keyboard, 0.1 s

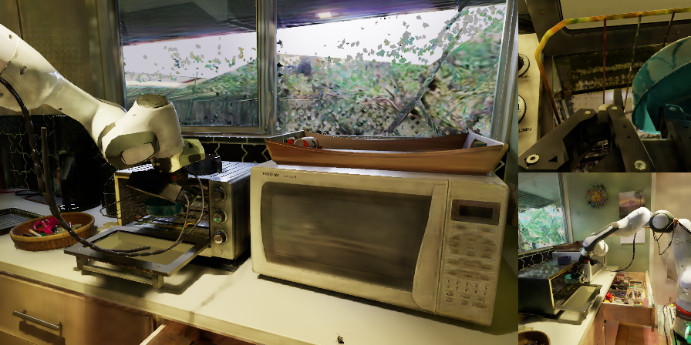R -224 265 899, 0 85 53, -92 -21 34, 29. Camera 438, 0 19 98, 100 1 0

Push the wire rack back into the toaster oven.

> a1 r10 s8 x1
